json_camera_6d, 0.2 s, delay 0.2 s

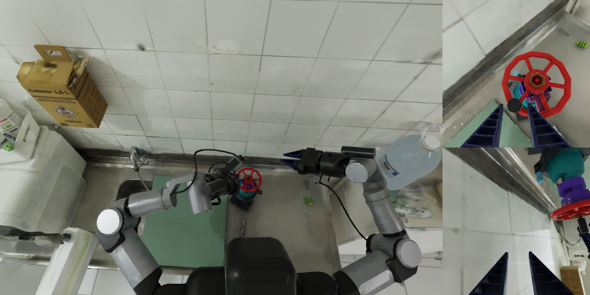R 256 42 975, -68 -5 73, -56 67 -48, 28. L 61 122 974, 51 -7 86, 68 64 -35, 33. Camera 1170, -1 -48 -88
{"right": {"position": [0.256, 0.042, 0.975], "rotation": [0.464, 0.742, 0.483, -0.564, 0.668, -0.484], "gripper": 0.028}, "left": {"position": [0.061, 0.122, 0.974], "rotation": [0.529, -0.764, -0.370, 0.682, 0.642, -0.351], "gripper": 0.033}}

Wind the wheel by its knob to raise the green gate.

{"right": {"position": [0.256, 0.042, 0.975], "rotation": [0.464, 0.743, 0.483, -0.565, 0.668, -0.485], "gripper": 0.028}, "left": {"position": [0.063, 0.123, 0.978], "rotation": [0.530, -0.766, -0.365, 0.683, 0.640, -0.353], "gripper": 0.034}}
